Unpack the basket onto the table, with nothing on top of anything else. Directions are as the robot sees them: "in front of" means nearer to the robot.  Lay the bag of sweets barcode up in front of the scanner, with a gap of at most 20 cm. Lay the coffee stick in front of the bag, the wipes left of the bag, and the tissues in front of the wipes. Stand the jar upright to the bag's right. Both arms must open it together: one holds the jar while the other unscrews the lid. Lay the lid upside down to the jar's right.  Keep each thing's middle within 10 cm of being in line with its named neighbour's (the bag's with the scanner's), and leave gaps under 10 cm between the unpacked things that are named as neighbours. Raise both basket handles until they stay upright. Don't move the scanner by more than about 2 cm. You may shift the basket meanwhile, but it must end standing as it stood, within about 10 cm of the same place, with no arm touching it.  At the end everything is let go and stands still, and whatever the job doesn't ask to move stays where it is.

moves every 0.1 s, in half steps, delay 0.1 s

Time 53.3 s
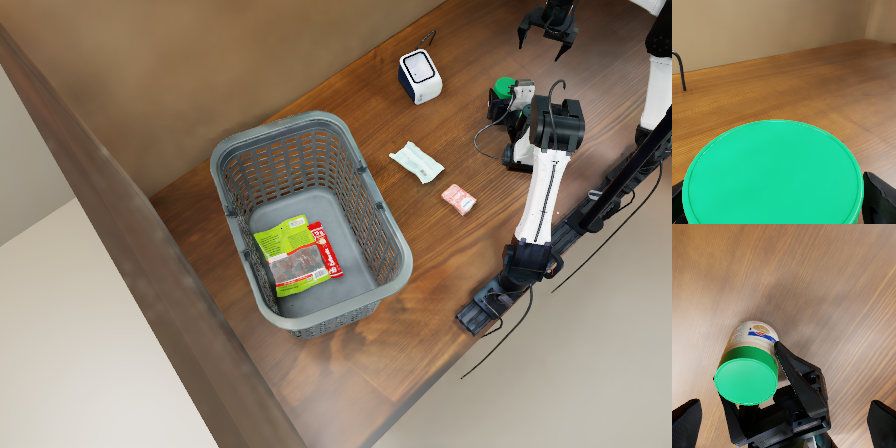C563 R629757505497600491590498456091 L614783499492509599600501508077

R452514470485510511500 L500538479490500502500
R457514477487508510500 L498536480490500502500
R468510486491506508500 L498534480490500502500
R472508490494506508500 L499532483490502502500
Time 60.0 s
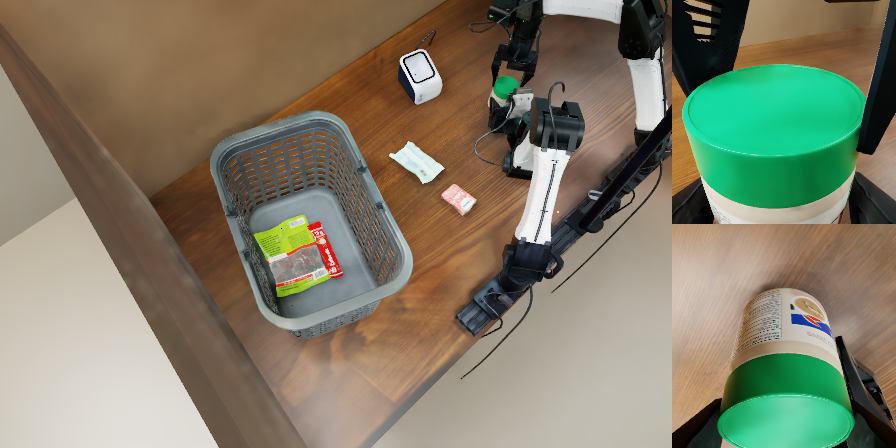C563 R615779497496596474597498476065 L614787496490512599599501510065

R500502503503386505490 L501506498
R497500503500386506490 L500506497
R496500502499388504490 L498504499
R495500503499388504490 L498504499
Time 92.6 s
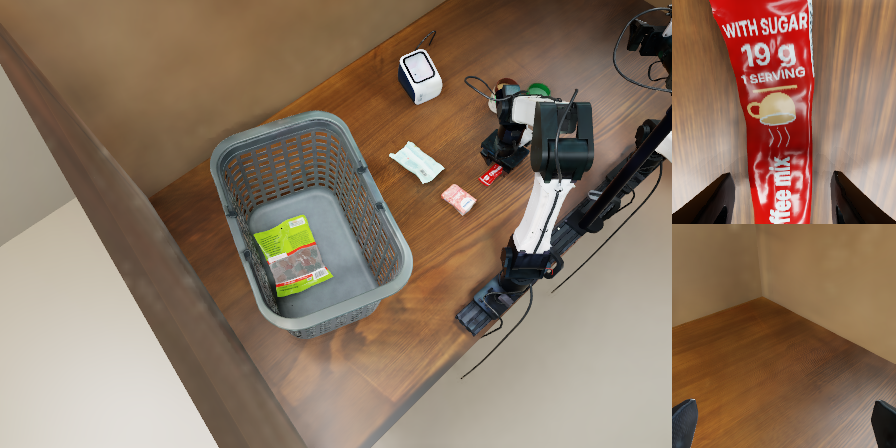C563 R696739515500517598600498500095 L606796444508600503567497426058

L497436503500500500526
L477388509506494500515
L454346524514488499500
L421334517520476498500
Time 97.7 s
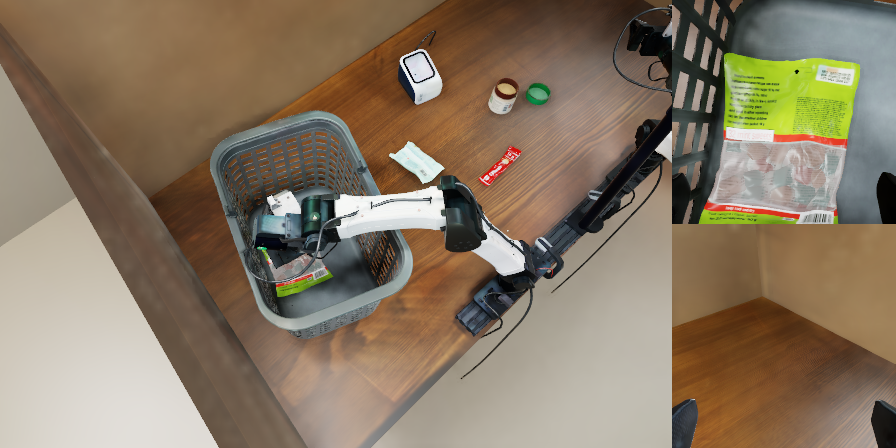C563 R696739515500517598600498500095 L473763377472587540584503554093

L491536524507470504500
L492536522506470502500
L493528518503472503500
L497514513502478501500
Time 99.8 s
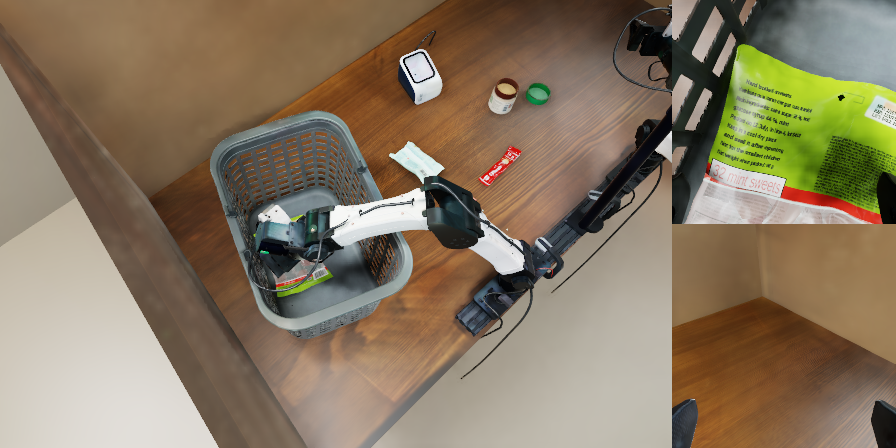C563 R696739515500517598600498500095 L468780381463585537571500571093

hold
L499500504
L499500504
hold
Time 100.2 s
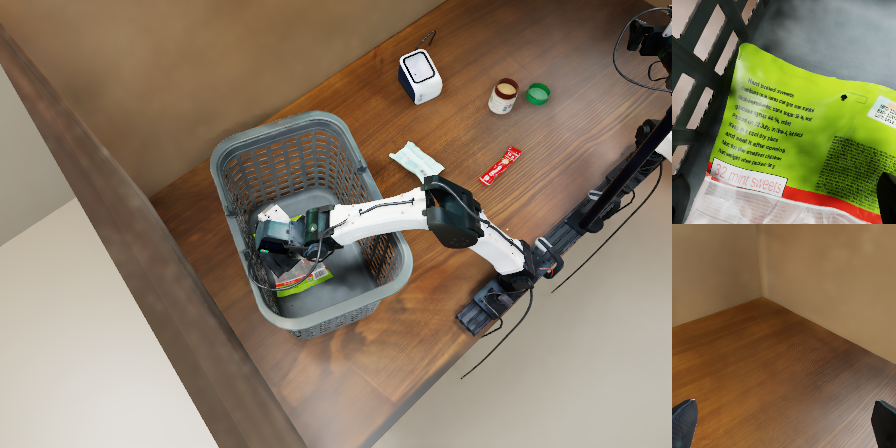C563 R696739515500517598600498500095 L468780381463586536570500571093

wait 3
L500516500500500497500
L500532500500500494500
L502544501499498492500
L502546501498498490500
L515526504505502488500
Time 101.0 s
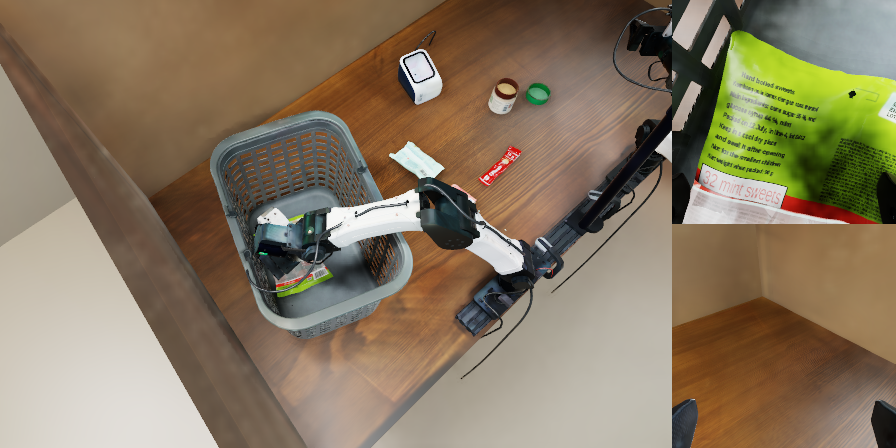C563 R696739515500517598600498500095 L467785381465587536570499571093

L531512510511506483500
L549508513516510477500
L563508519523516475500
L568506518522526480500
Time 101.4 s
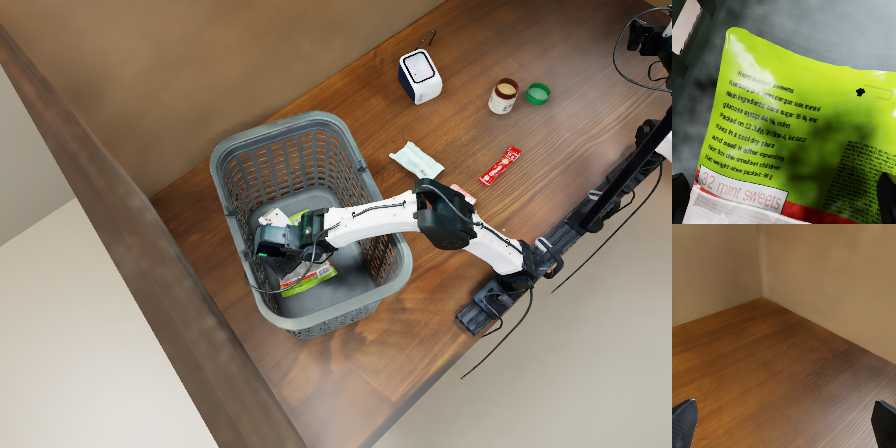C563 R696739515500517598600498500095 L471786383472588539571491570093

L571506512520534483500
L572506511516540487500
L575506510515544489500
L576504512512544489500
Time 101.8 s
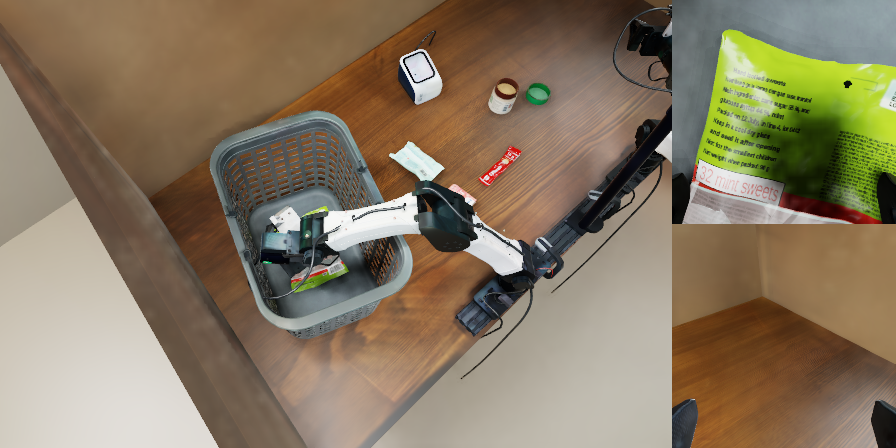C563 R696739515500517598600498500095 L480785384486586549580480557093

L573500512512542489500
L558484509513532490500
L546468507516522490500
L532454506521514491500
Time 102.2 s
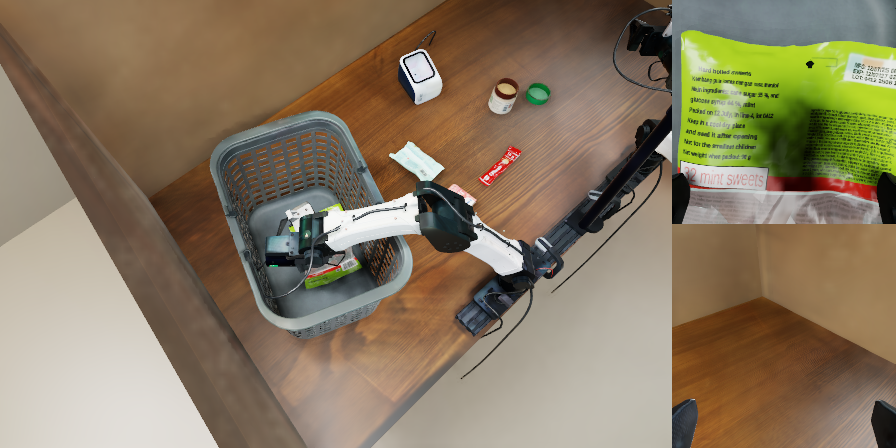C563 R696739515500517598600498500095 L490783386502585553587472541093

L519444505521508494500
L515438504524502494500
L518438507523500491500
L521440510524498486500
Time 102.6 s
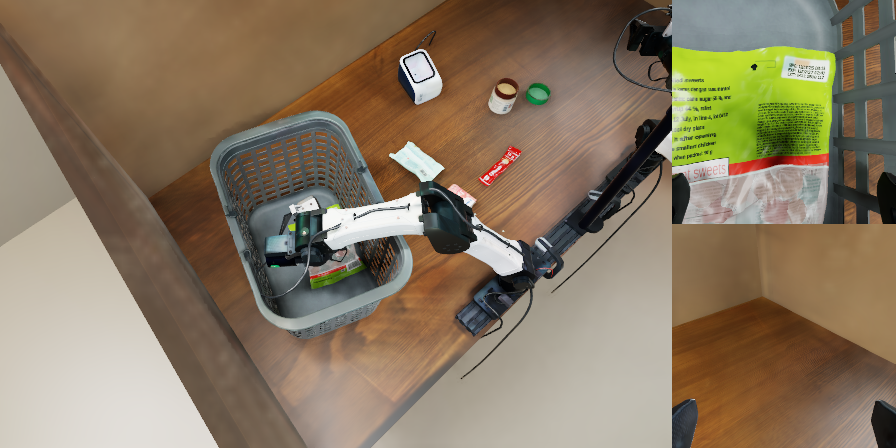C563 R696739515500517598600498500095 L494775387510580559586463535093

L522442511526496485500
L521452512526494485500
L519460511526494485500
L512472507521494491500
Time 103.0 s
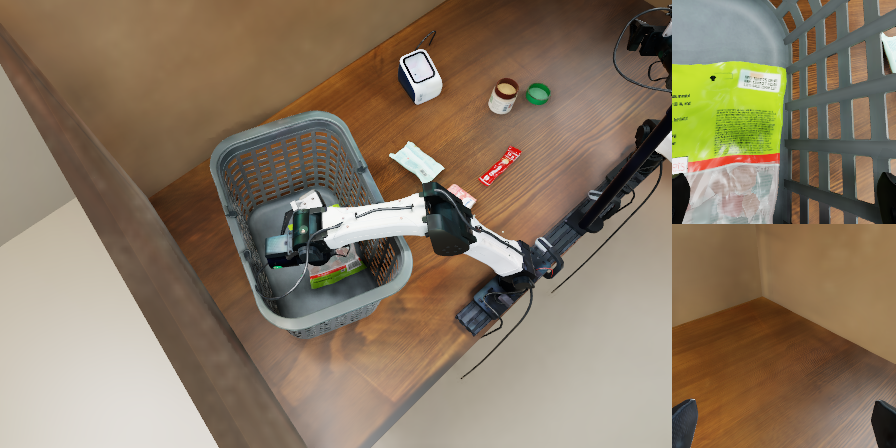C563 R696739515500517598600498500095 L498767388517574566581452533093

L505484504517496496500
L502488501511498499500
L503490500510498498500
L504492498508498499500
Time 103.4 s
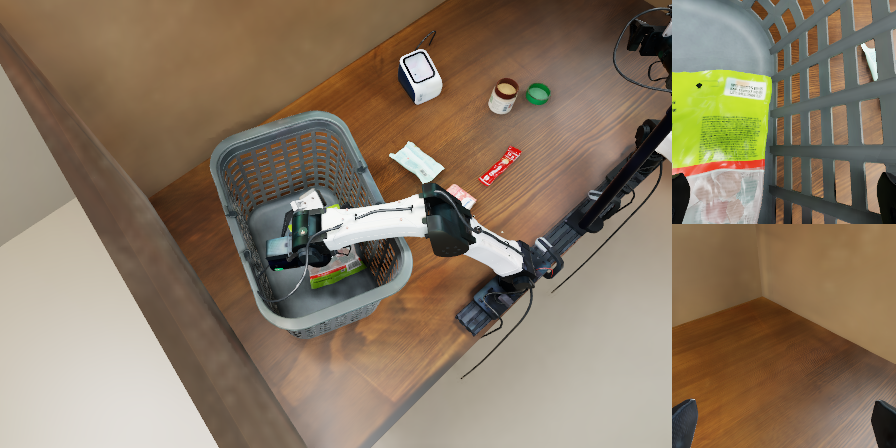C563 R696739515500517598600498500095 L499765389517570569580449532093

L503492497508498499500
L503494497507498498500
L503496500
hold
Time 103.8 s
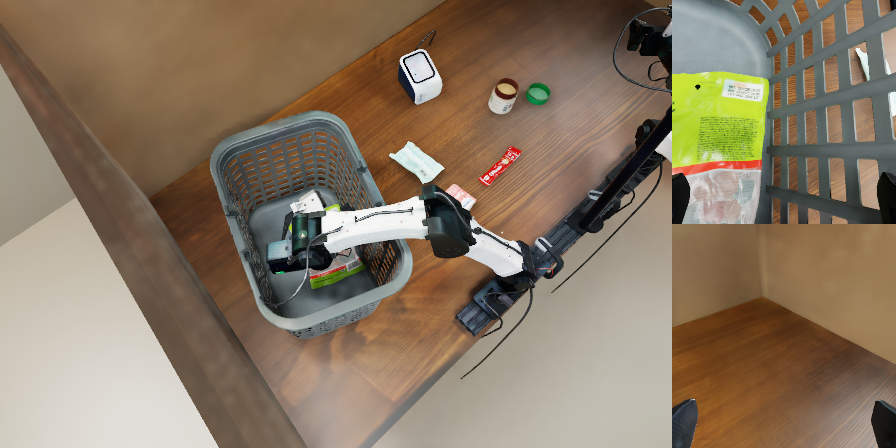C563 R696739515500517598600498500095 L499764389517568571579448531093

hold
hold
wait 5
L488508495493500512500
L475518492487498525500
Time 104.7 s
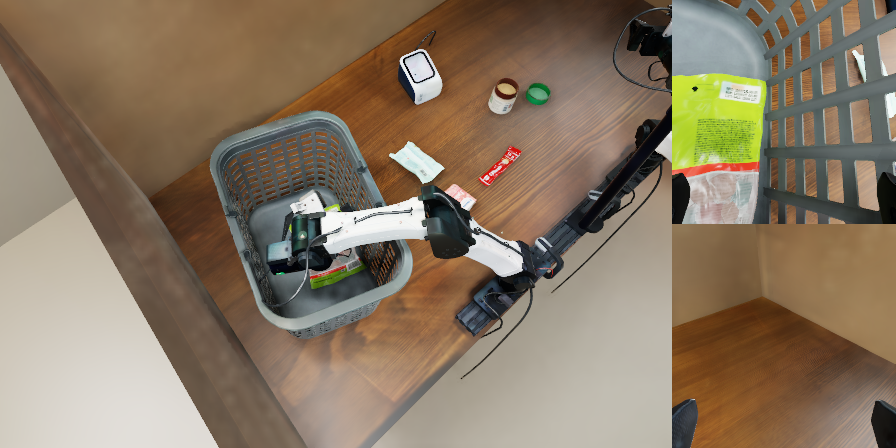C563 R696739515500517598600498500095 L499764389517567572579448531093

L471524488479496535500
L477514484473494535500
L476500482471494538500
L476500485472494537500
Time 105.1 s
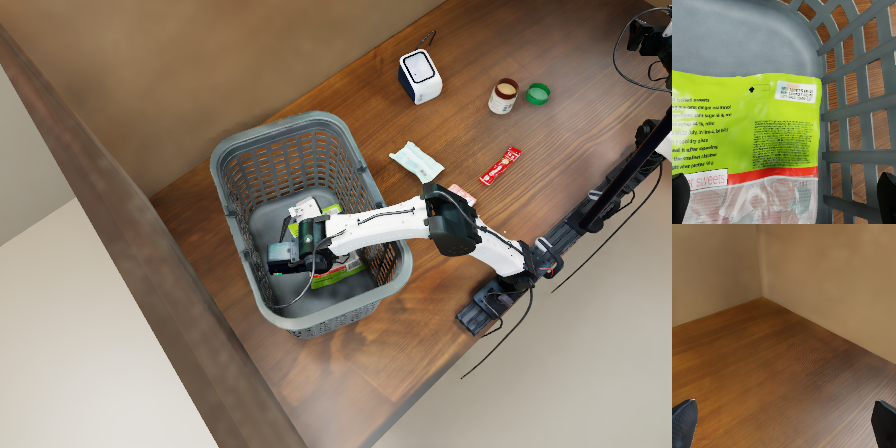C563 R696739515500517598600498500095 L492772387502575566587467535093

L489500491478494523500
L500506494484496510500
L500506494488496505500
L495504496489498507500
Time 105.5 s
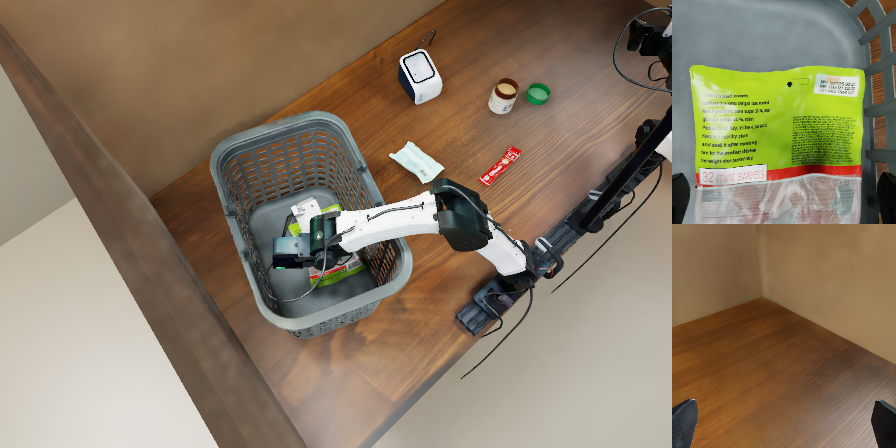C563 R696739515500517598600498500095 L489775385491580560590480539093

L497506497491498505500
L497508500492498504500
L499512502493498502500
L500516500493498499500
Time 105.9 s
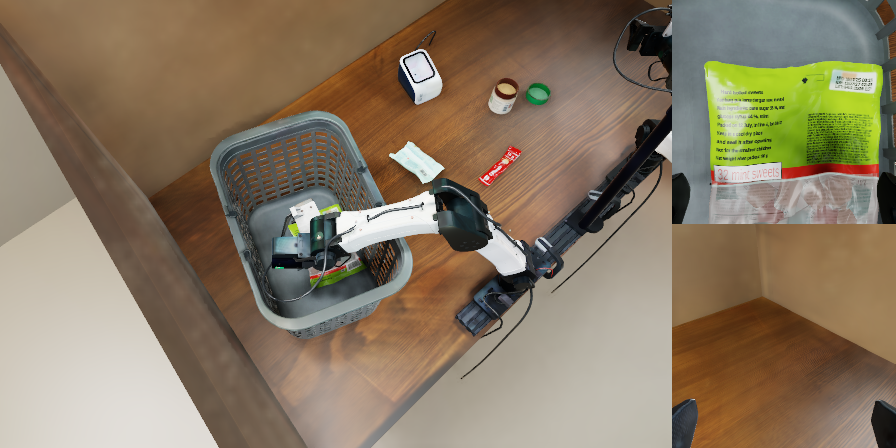C563 R696739515500517598600498500095 L488776384489581558590484540093

L502520501493498499500
L503520503493498499500
L506518502494498498500
L507516504495500496500
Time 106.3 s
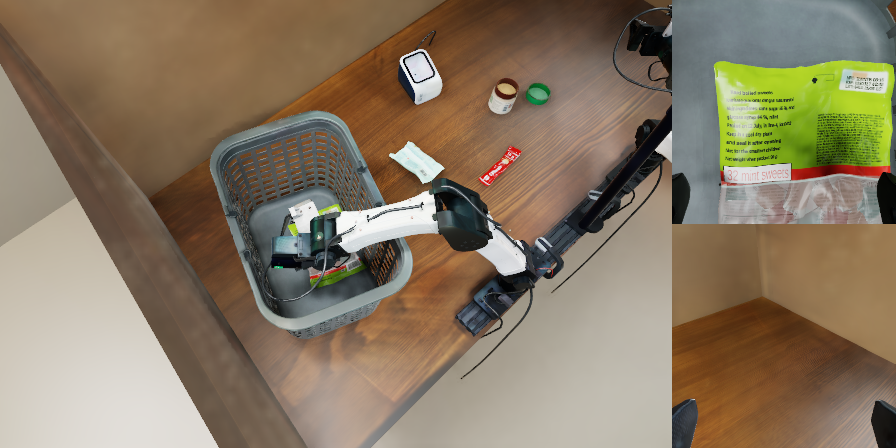C563 R696739515500517598600498500095 L487776384487582557590486541093

L507514504
L507514504
L507512504
L506510502
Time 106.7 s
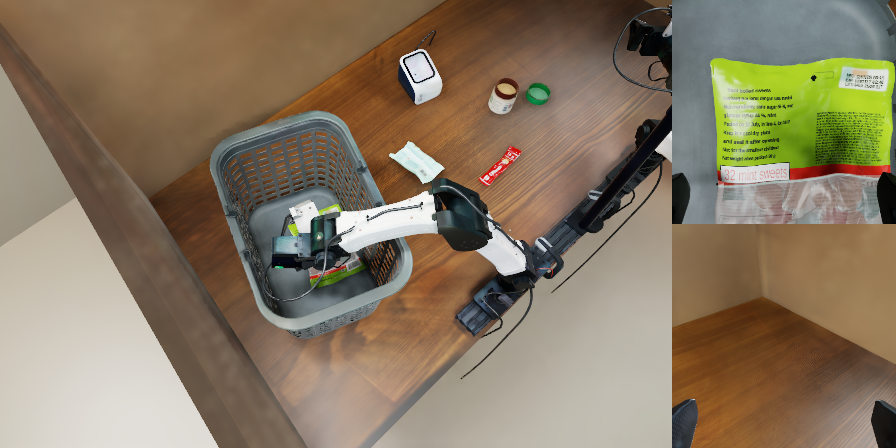C563 R696739515500517598600498500095 L487777384488582556590486540093

L503506503
hold
hold
hold
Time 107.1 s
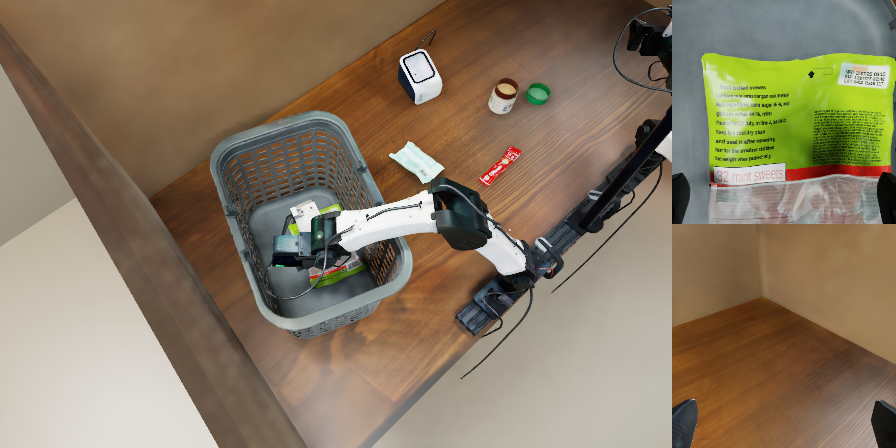C563 R696739515500517598600498500095 L488778384489583555590485541093

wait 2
L500512500500500497500
L500526500498500496500
L498538499498500493500
L500546500498500490500
L500542500498500490500
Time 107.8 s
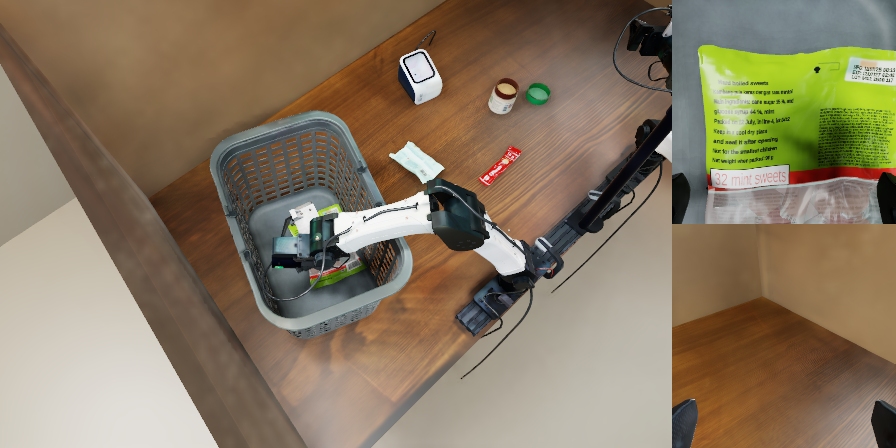C563 R696739515500517598600498500095 L488782384490583554590484541093

L497532500497500495500
L500514503498502496500
L505502504501502496500
L512498505504502493500
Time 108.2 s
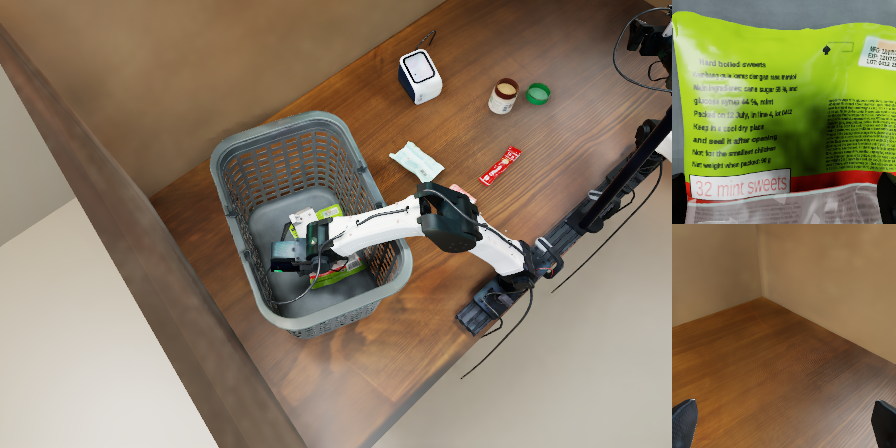C563 R696739515500517598600498500095 L488787384494584553589480541093

L513496506504502493500
L512498507504504493500
L516496508505504491500
L521496510506504490500
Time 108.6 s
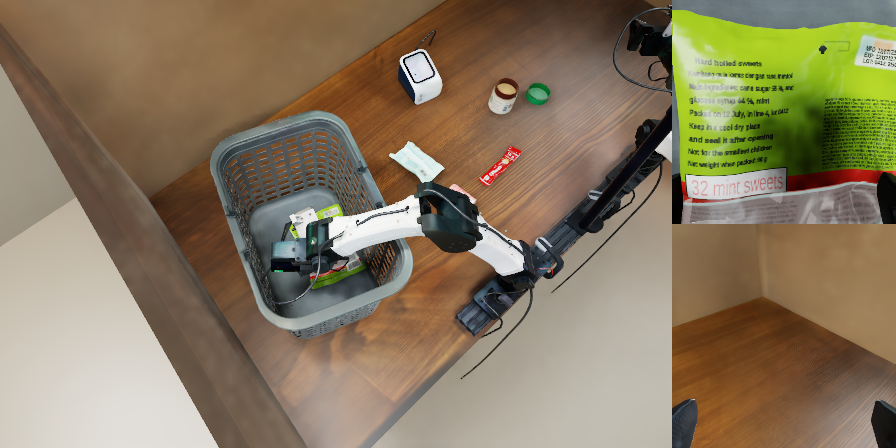C563 R696739515500517598600498500095 L489787385495584554589479541094

L518496510505504491500
L514496509506502492500
L512496510506502492500
L511496509505502494500
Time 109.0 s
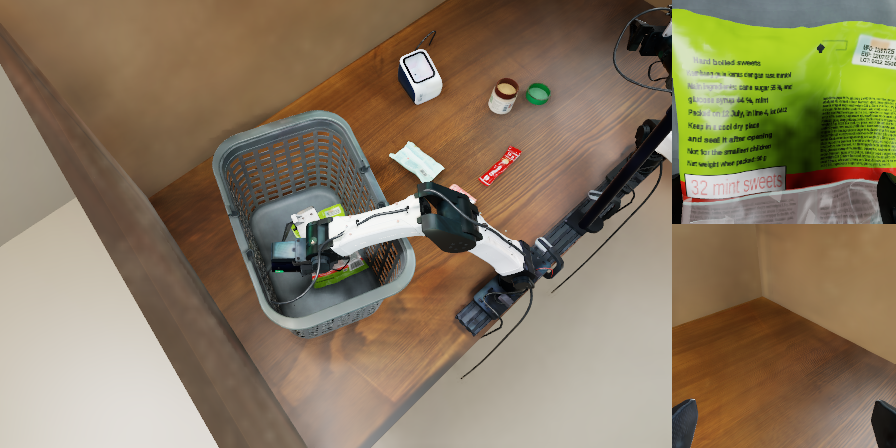C563 R696739515500517598600498500095 L490786385497584554589478540094

L511496509505502494500
L511498509505502494500
L505498509505502497500
L502498507
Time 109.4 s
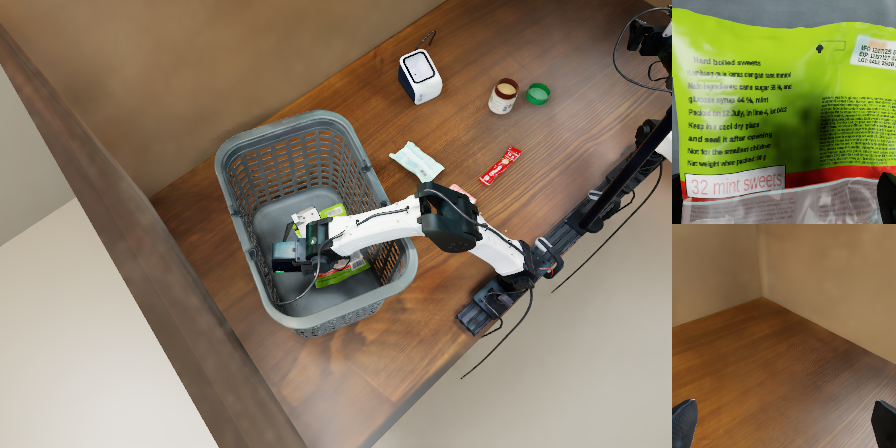C563 R696739515500517598600498500095 L491786385499584554588475540094

L501498508
L500498506
L500500506
L499500504
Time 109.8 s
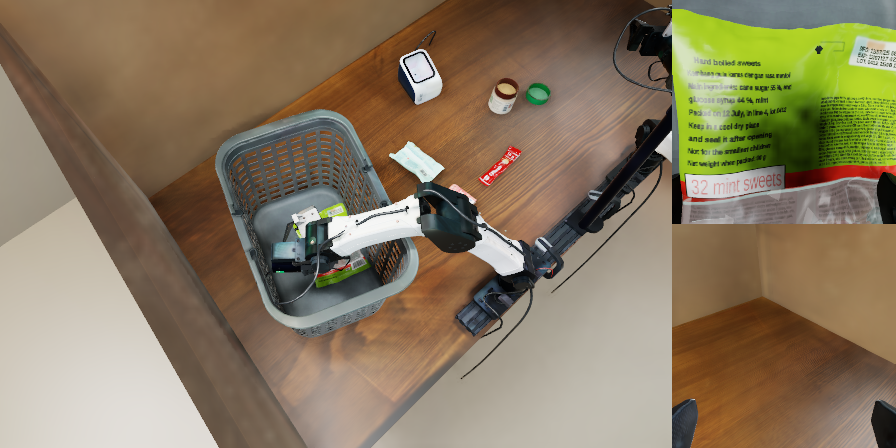C563 R696739515500517598600498500095 L492786385499583555588475539094

hold
hold
hold
hold
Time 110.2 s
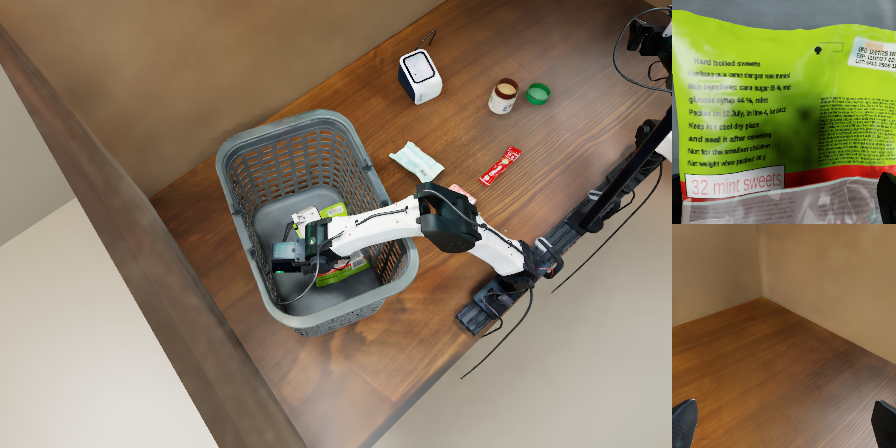C563 R696739515500517598600498500095 L492786386500583556588474539094

L503488503501502496500
L507474504501504493500
L510458503502506491500
L506446502502506494500
L503440500505504497500
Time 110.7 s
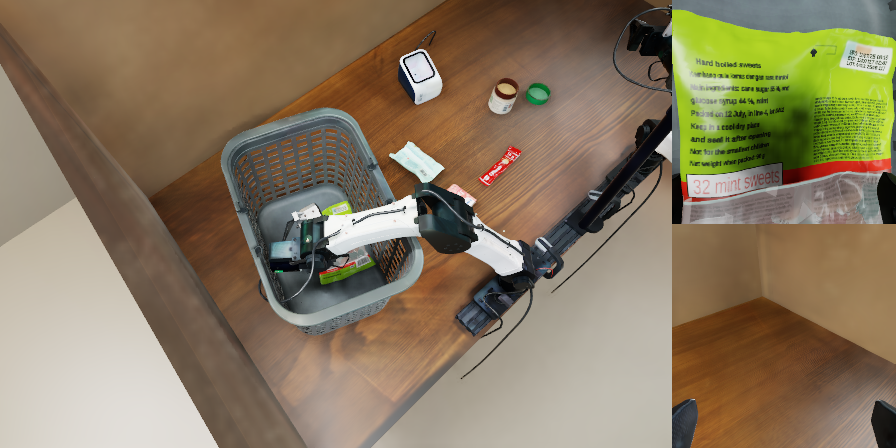C563 R696739515500517598600498500095 L494783386508582557587467536094

L506438502508502496500
L509438505511498493500
L510440506512496492500
L513444506515494489500
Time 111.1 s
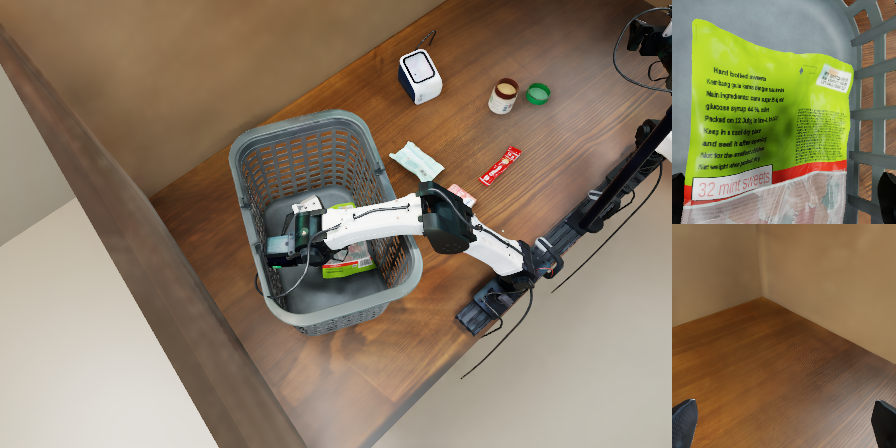C563 R696739515500517598600498500095 L497774388514579560586460533094

L512448502512494489500
L510456498512494489500
L507464495511494491500
L499478492505496497500
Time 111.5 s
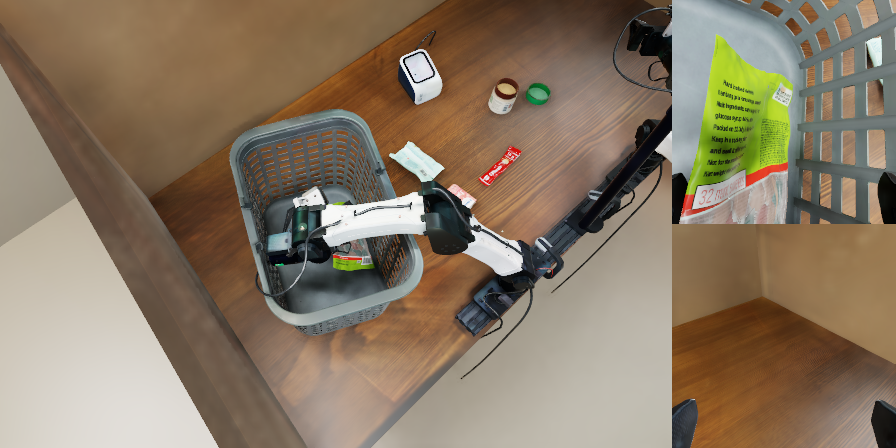C563 R696739515500517598600498500095 L501766391521571567580448530094

L493486486
L490492484498498506500
L490494481496498507500
L490494481496498507500
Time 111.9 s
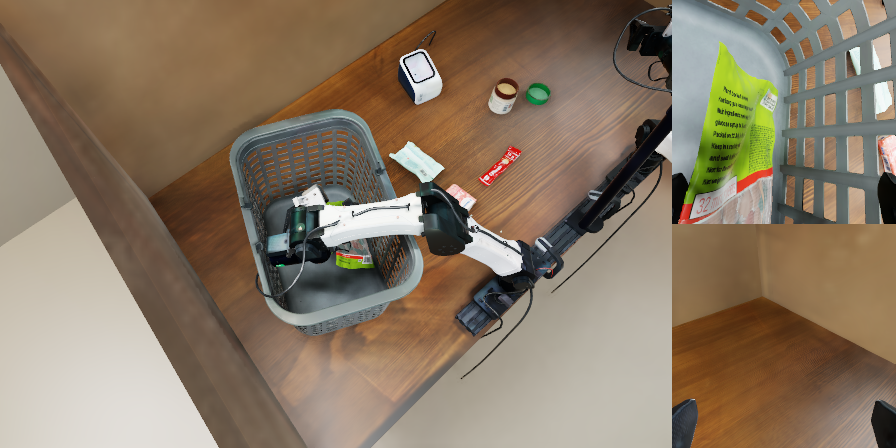C563 R696739515500517598600498500095 L501765392523568569578445529094

L490494481495498506500
L491494482495498506500
L494496485495498506500
L499498489495500503500
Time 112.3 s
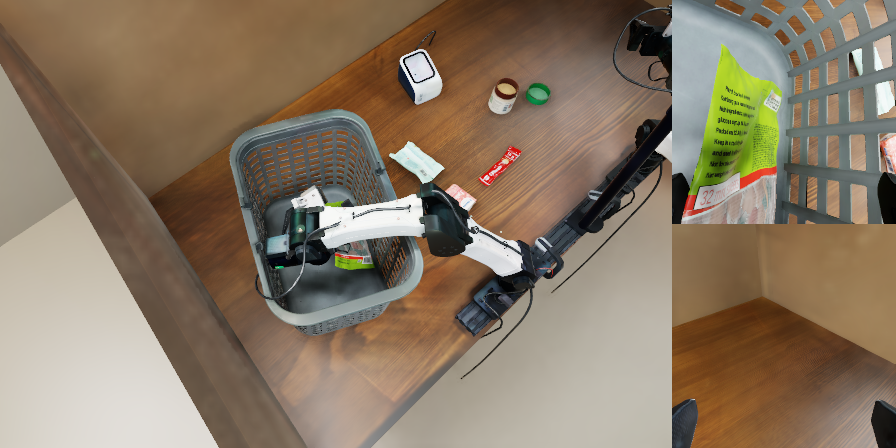C563 R696739515500517598600498500095 L500764390521569570579446530094

L499498492
L500498494
L498498496
L498496496
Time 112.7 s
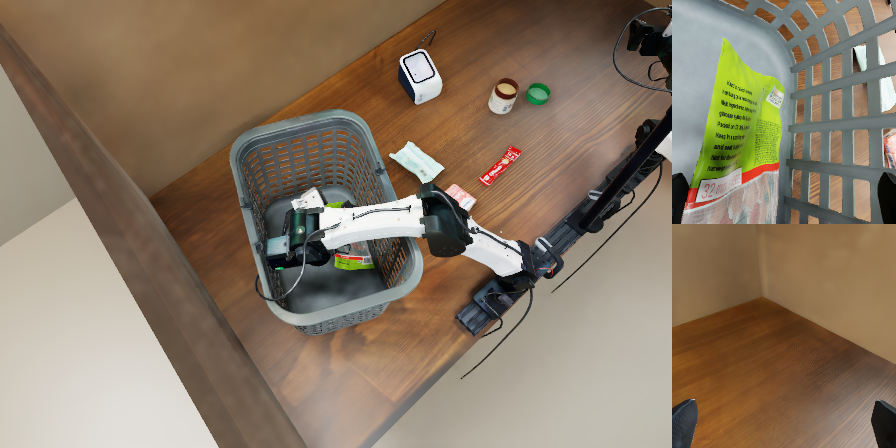C563 R696739515500517598600498500095 L500765390521570569579446530094

L500494497
L498494499
L498494499
L500494500
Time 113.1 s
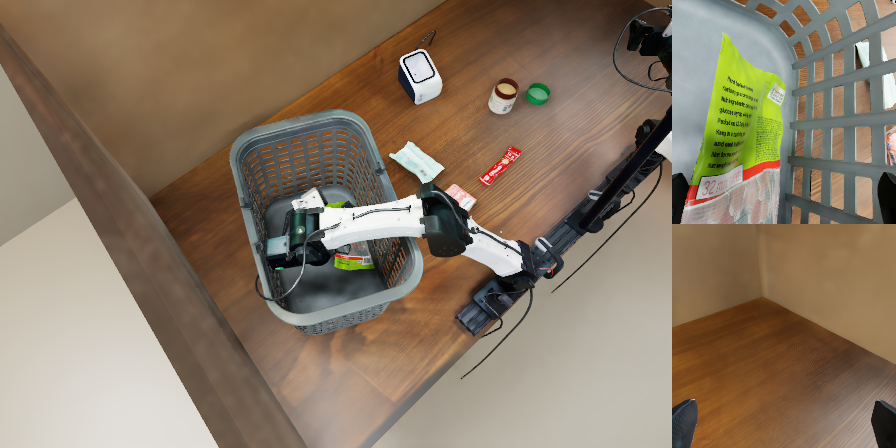C563 R696739515500517598600498500095 L501765389521570568579447531094

L500492500
L500492500
L500494500
L500494503
L500496503
L502498504
hold
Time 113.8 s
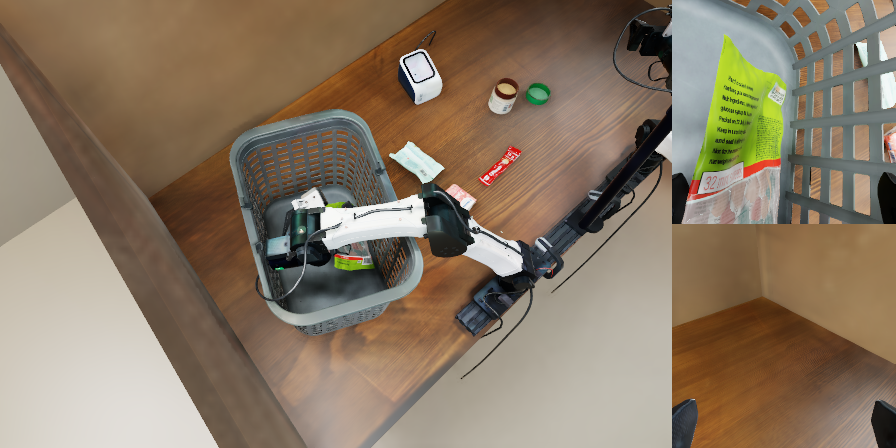C563 R696739515500517598600498500095 L500764389521571568579447531094

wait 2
L505516504501500496492
L510532503501500490492
L517546504503500484484
L523556504502500478484
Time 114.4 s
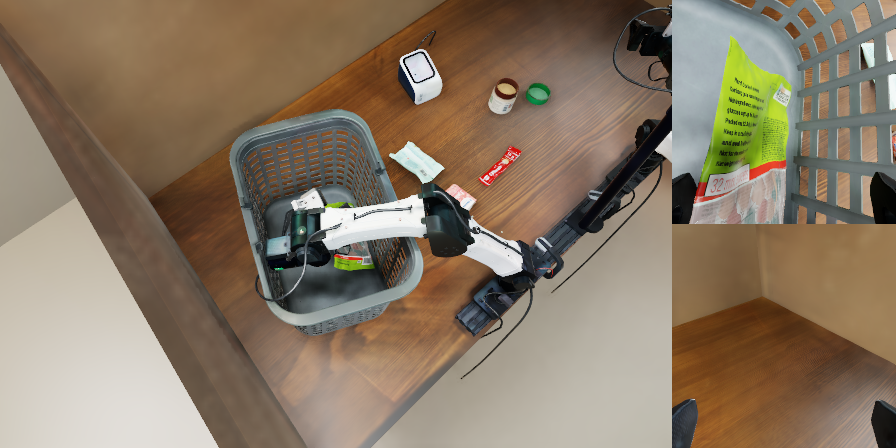C563 R696739515500517598600498500095 L500765389519571568580449531084

L520550504501500480484
L515540504503500484484
L513538503502500486484
L513536503502500486484
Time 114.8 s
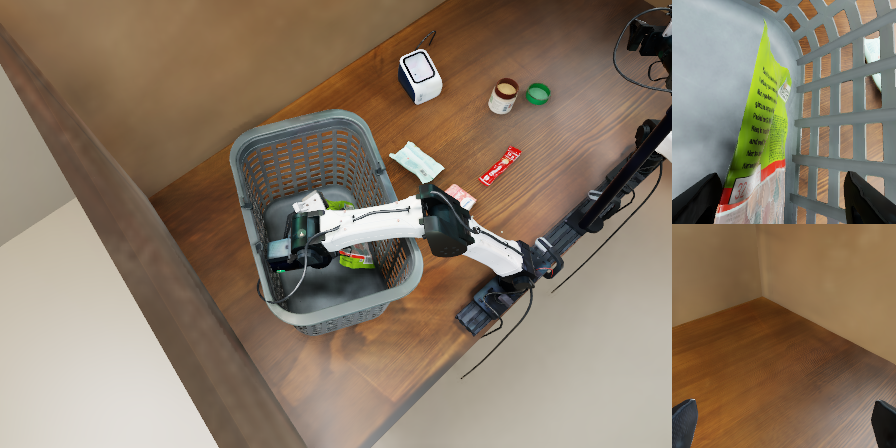C563 R696739515500517598600498500095 L501767389521570568579447531058

L512534505502500486484
L510534503502500486484
L504514501501500496484
L500490500498498506484
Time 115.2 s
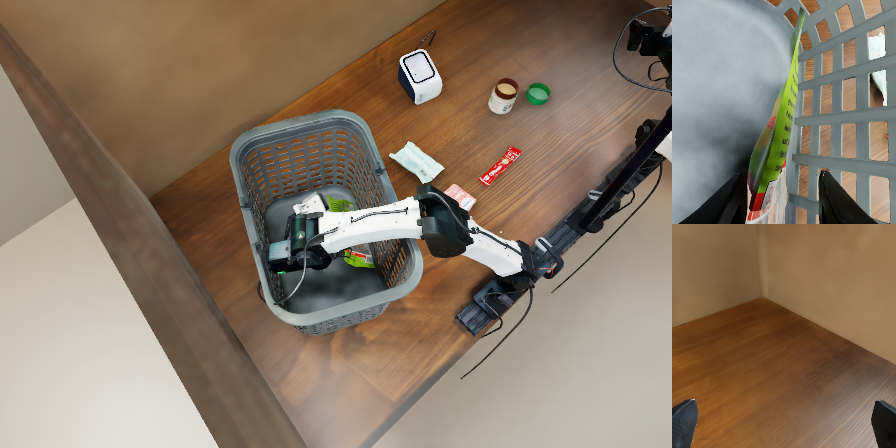C563 R696739515500517598600498500095 L502769389523570568577445531033

L491456498496498523484
L487426497494498532485
L485406496493500536488
L487404497493500536489
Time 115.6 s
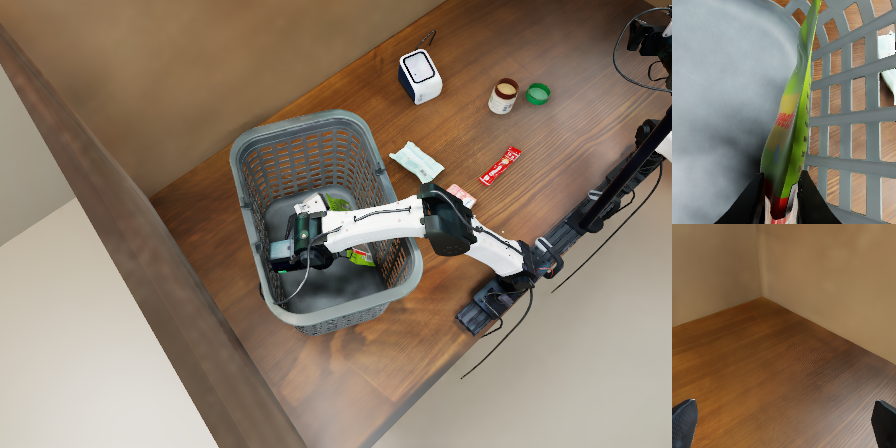C563 R696739515500517598600498500095 L501768389518572567581450532015

L490430497495500527490
L493454496497498519491
L496468499498500512495
L498470499498500509495
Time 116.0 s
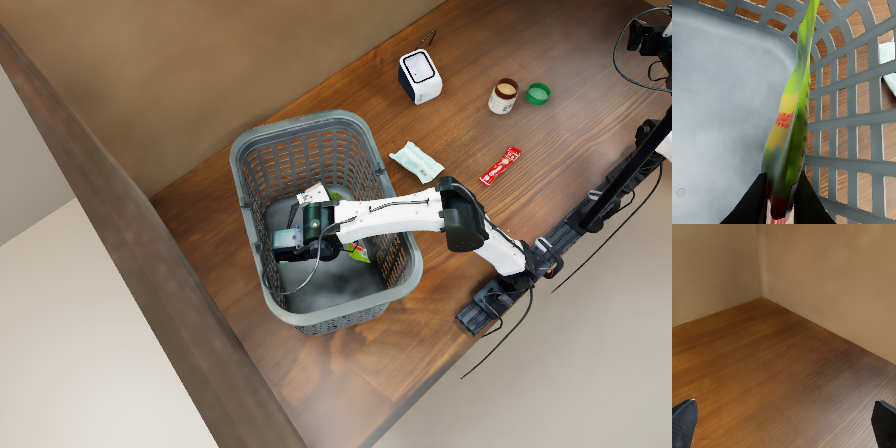C563 R696739515500517598600498500095 L500761388511574566585459533013

L498470499498500509495
L497470500498500512490
L497470500499500510490
L500474500499500507490
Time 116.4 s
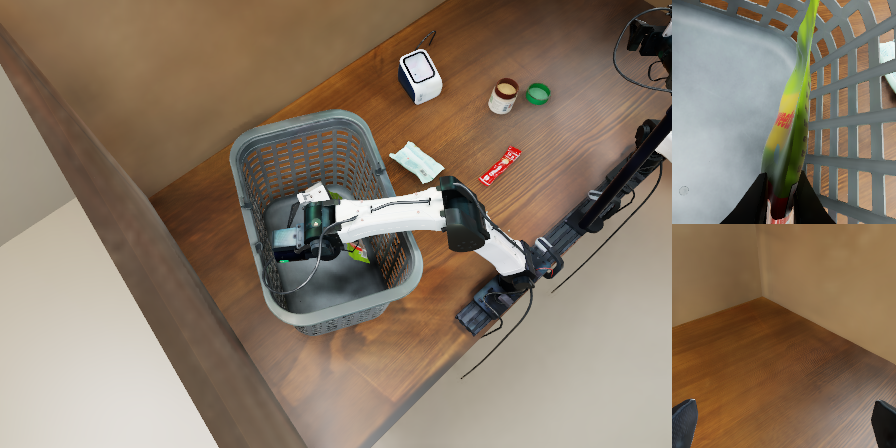C563 R696739515500517598600498500095 L500760388509575565586461533013

L499488502
L497498500
hold
hold
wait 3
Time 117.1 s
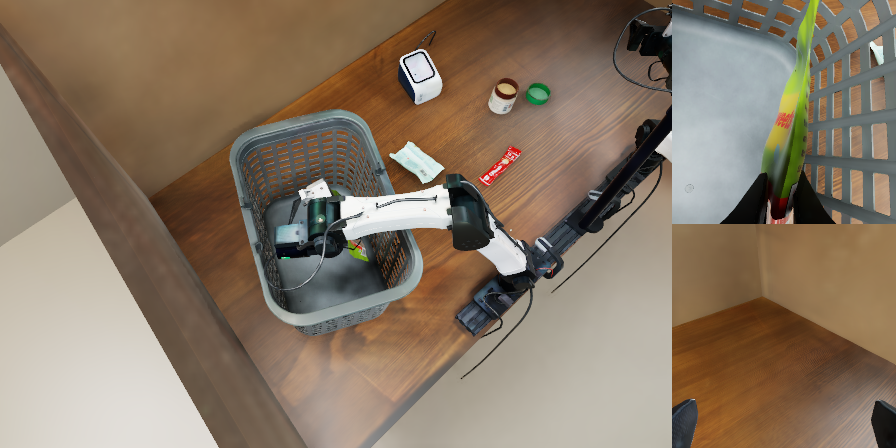C563 R696739515500517598600498500095 L499757388507575565587463533013

hold
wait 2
L499460504500500516490
L498420509498502530490
L509370523493504549490
